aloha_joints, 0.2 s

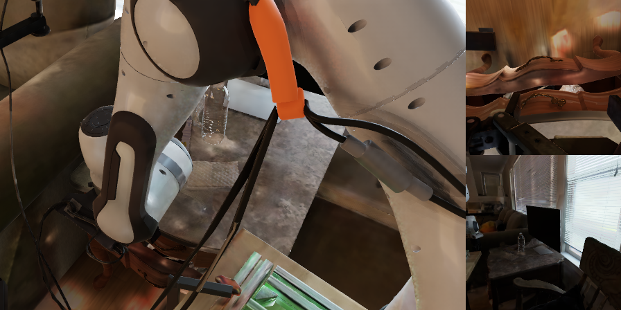R joints 88 53 -5 -119 -16 171 102, 523 -51 47, 0 -8 -100, 100 0 0, 85. Camera 118 309 875, 32 -60 -73, -82 -56 10
[1.544, 0.931, -0.079, -2.075, -0.272, 2.977, 1.781, 1.00]

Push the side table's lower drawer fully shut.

[1.528, 0.901, -0.053, -2.121, -0.276, 2.998, 1.759, 1.00]
